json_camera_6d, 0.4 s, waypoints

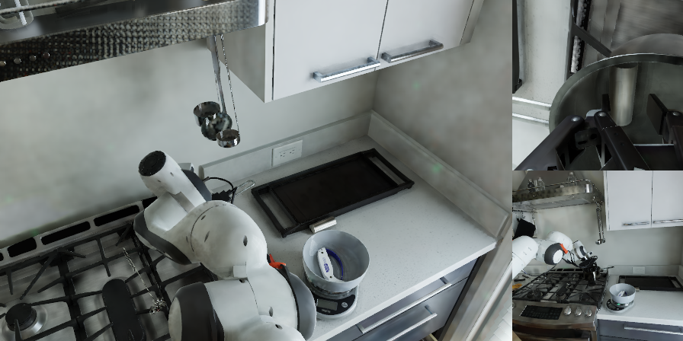R -156 147 1261, 21 47 86, -71 68 -20, 41. Camera 1035, 0 -76 -64
{"arm": {"position": [-0.156, 0.147, 1.261], "rotation": [0.673, 0.565, -0.478, -0.709, 0.677, -0.199], "gripper": 0.041}}

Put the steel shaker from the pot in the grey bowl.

{"arm": {"position": [-0.159, 0.154, 1.295], "rotation": [0.689, 0.567, -0.450, -0.694, 0.696, -0.186], "gripper": 0.041}}
